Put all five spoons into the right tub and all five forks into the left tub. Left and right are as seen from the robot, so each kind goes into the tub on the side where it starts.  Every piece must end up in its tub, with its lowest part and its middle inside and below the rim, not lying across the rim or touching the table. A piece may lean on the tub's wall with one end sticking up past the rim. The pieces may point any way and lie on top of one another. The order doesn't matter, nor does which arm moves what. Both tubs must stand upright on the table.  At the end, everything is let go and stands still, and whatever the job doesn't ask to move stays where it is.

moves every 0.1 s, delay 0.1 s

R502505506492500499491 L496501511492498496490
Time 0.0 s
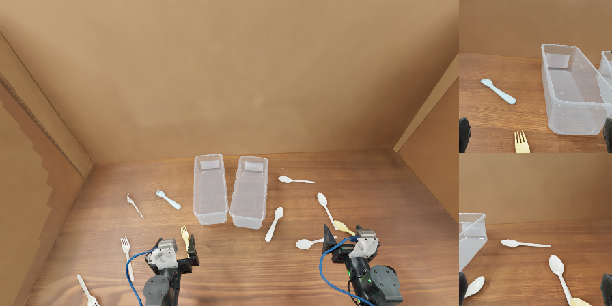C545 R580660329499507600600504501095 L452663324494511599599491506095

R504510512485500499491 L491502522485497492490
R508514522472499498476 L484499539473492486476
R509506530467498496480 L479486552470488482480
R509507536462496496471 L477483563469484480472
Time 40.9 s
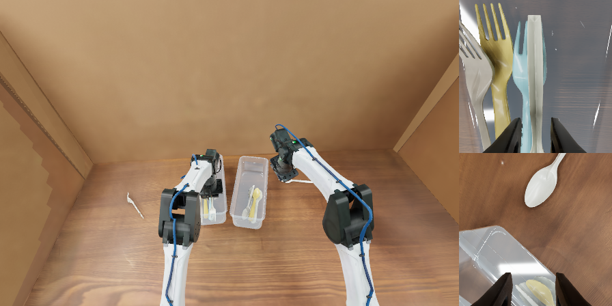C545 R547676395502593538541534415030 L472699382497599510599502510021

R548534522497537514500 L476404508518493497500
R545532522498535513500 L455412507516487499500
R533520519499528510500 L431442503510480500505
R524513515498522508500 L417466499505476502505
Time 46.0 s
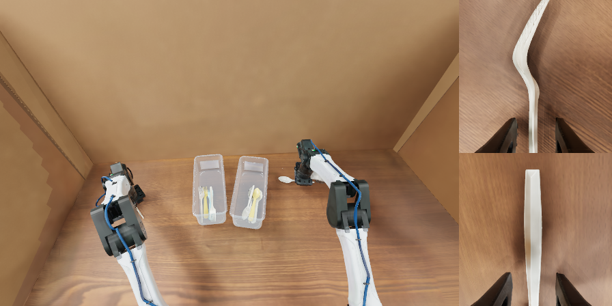C545 R573706408502595531491532406030 L387706379481596521574500567027

R498506496 L501505497
R498506496 L501505497
R499508496498500500470 L501504497499500500473
R498510496498500500470 L501504497499500500473
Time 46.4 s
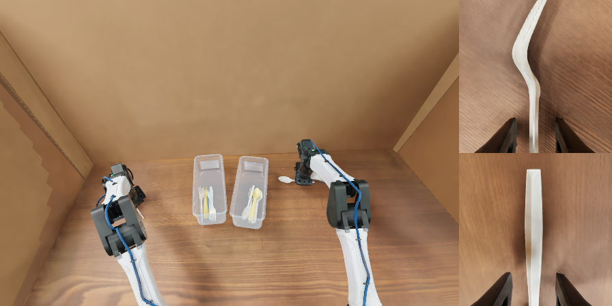C545 R573706408502595531491531405020 L387706379481596520574501567018

R498508497499500500490 L502505497498500499492
R499507497499500500493 L502505496
R499507495498500500493 L502505497
R499507495498500500493 L502504497
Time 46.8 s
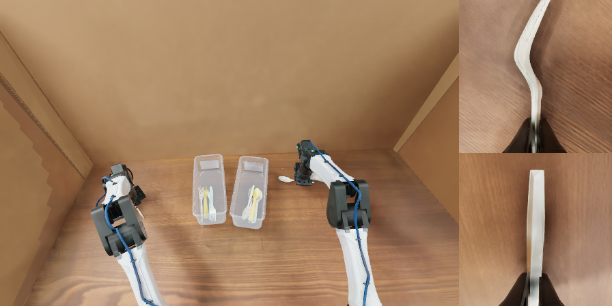C545 R572706409502595532491532406007 L387706379481596520574501567005

R499507495 L502504497
R499507494 L502504497
R499507494 L502504497
R499507494 L502504497
R498489495499500500493 L504489497499500499496
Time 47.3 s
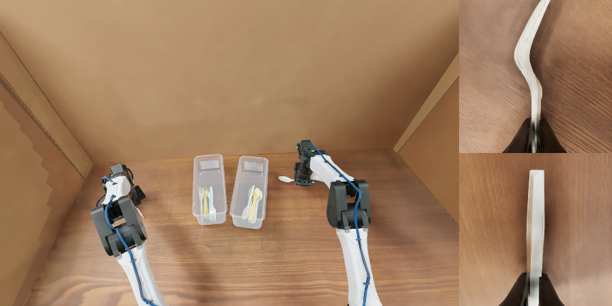C545 R572706409502595532491532406007 L387706379481596520574501567005

R498472495500500500493 L505473499500500500496
R491450492502497499493 L521456499500503500496
R485428492506494498493 L535439503503506501496
R477407497515485496493 L551430509505510502496
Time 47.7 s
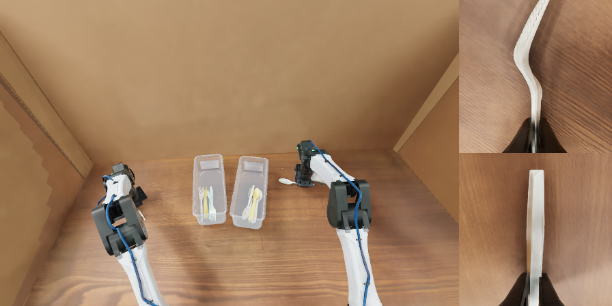C545 R573705405502596527492527404007 L392705375485598513575503566005

R467394499521476493493 L560425513508513503496
R459393494522471490493 L564430510507514502496
R458400490521470488493 L566438506506514502496
R455415483518469484493 L565443505505514501496
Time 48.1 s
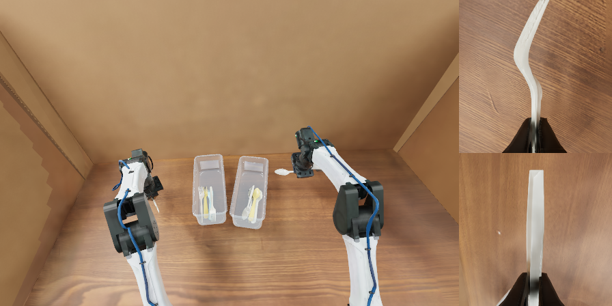C545 R563679403498591542514542410007 L414690378488598515585503552005

R452425479517467482493 L566443505506515501496
R447441475512462478493 L567445507508515500496
R444452472508458476493 L568443511511514499496
R443465468506456474493 L571446511512513498496
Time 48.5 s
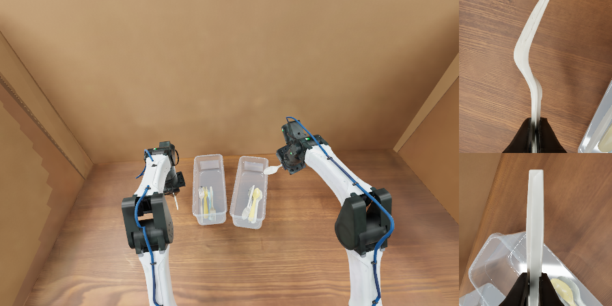C545 R546663396494586551551546428007 L439683378491599511594504534005

R441467470507455474493 L573452510513512496496
R446471473509454475493 L572466508512513495496
R451476476510453476493 L571476506512515493496
R464494481504465481493 L553500506505509495496
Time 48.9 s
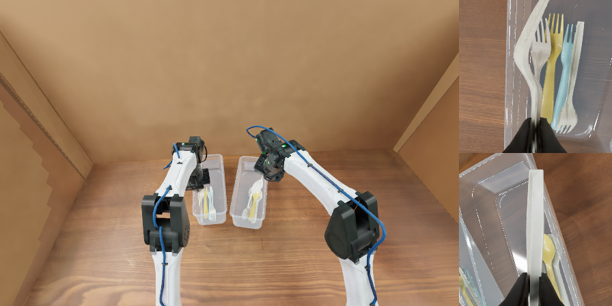C545 R526664386492588546588528463007 L464680380497599516599501516005

R474513483498477484493 L536523501496504498496
R486540489491489487493 L516536502492499500496
R493563496487495488493 L505541504492497501496
R497563500488498490493 L501525506496497500496
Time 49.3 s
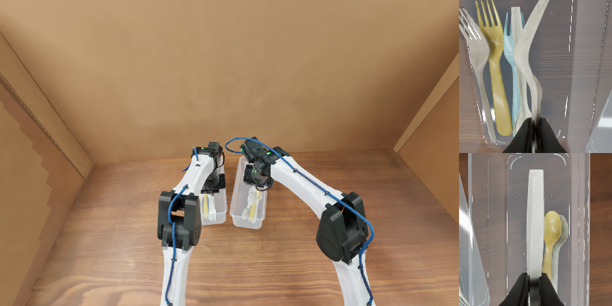C545 R518674380495592538598512485007 L476691380499600509600501507005

R497549501491498492493 L501509510500497499496
R496525503496499495493 L502495512504497499514
R495511505499499497493 L502489511505497499514
R495499505501499499514 L501486510505497499510
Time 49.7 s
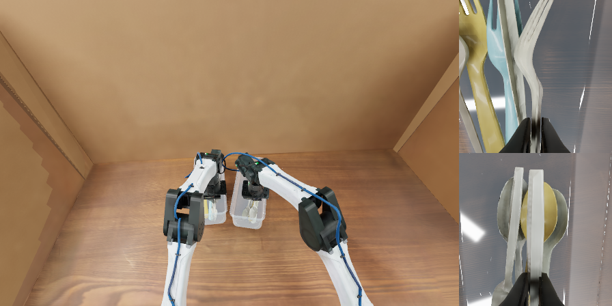C545 R519695378503597524599500485007 L476700379498600502600502508012

R495492505503499500514 L501486509505498499500
R495488505503500500511 L501473510508498498500
R495488505503500500500 L501460510510498497500
R495473505506500502500 L500435506515498496500
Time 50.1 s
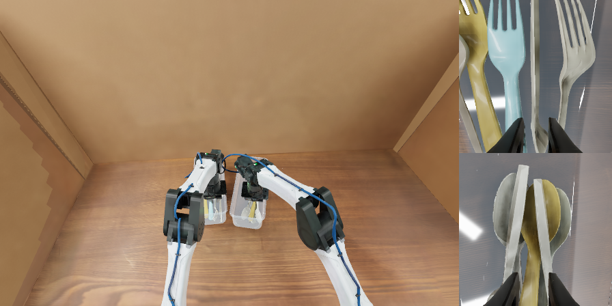C545 R518697379504597523599499486020 L476700379498600502600502508017

R496461504509500503500 L500410503520498495500
R500437496514500506500 L495406481520498495500
R504413488520500509500 L491419460517498495500
R515414466512499508506 L486451439509499497509
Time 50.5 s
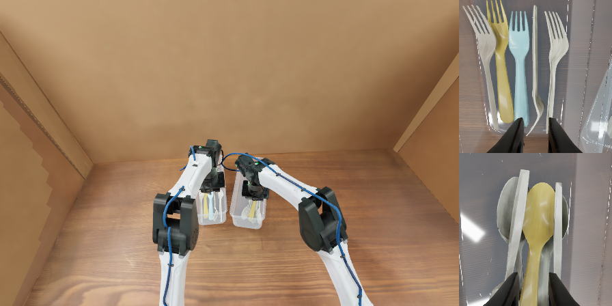C545 R519691378502596527599502486020 L475680376500599517600498509017

R525431446501499506506 L484473430504499498509
R532462431492498504508 L483485426502499498510
R534483425488498504506 L484486426502499497506
R534488424491498505500 L484483429505499497500
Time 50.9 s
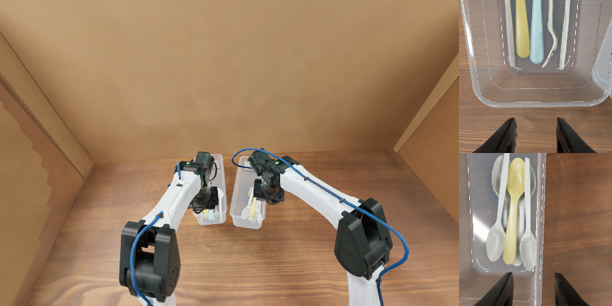C545 R528673361498596527599506487030 L471673351501599517600497508030

R535484425496499507500 L485481433507499497500
R535481428500499509500 L488484449507499497500
R533481431502499509500 L491487463506499498500
R526485447502499508500 L494493479503499498500
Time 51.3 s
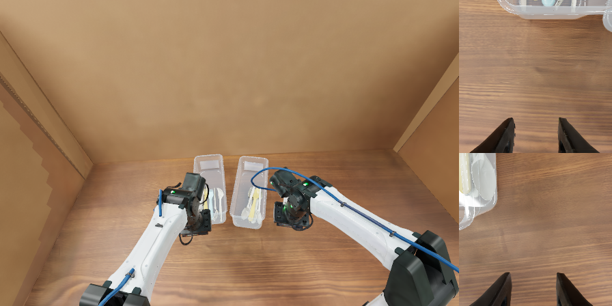C545 R541671336494598519599509487031 L468668330503598521600495508031

R519490459501499506500 L496496488
R510495477500500504500 L497497494
R505497487 L497497495
R502497494 L497496496502498499500
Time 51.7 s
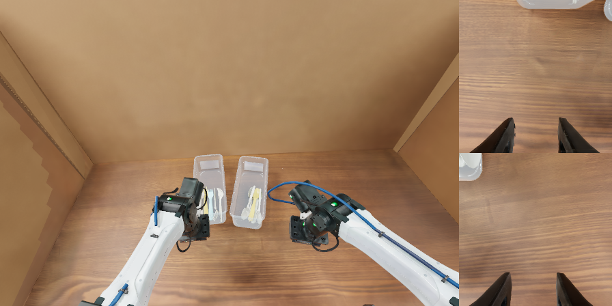C545 R547669324490597520598513488031 L468668327503598521600495508031

R502497495 L497495496503498499500
R502497495 L498496497
R502496495 L498498499
R502496496
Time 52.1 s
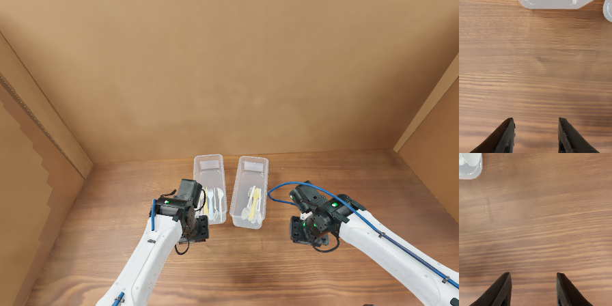C545 R547669324489597520598514488031 L467667326504597523599494508031

R501497498
hold
hold
hold
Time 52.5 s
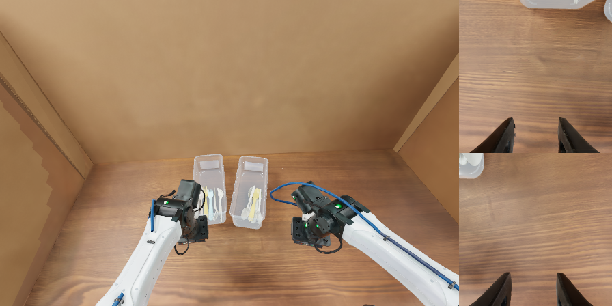C545 R548668323488597520598515488031 L467667326504597523599494509031

hold
hold
hold
hold
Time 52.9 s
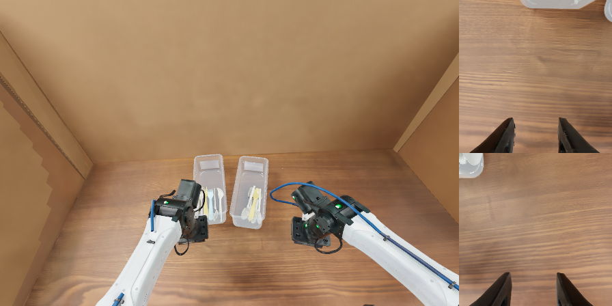C545 R548668323488597520598515488031 L467667326504597523599494509031

hold
hold
hold
hold
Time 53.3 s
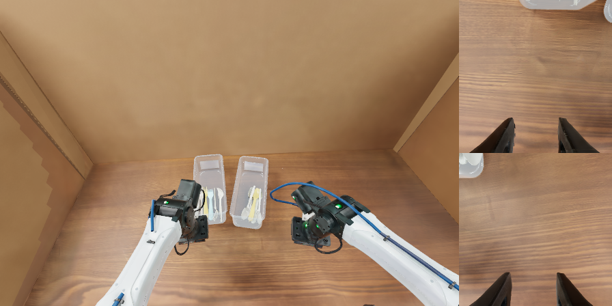C545 R548668323488597520598515488031 L467667326504597524599494509031

hold
hold
hold
hold
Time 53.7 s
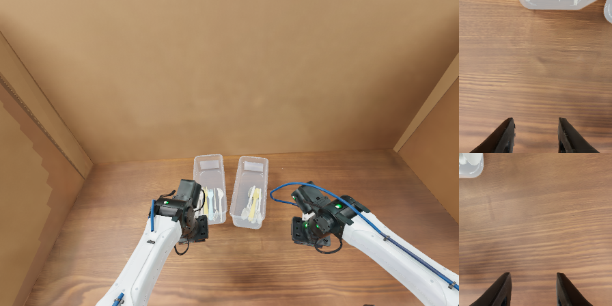C545 R548668323488597520598515488031 L467667326504597524599494509031

done
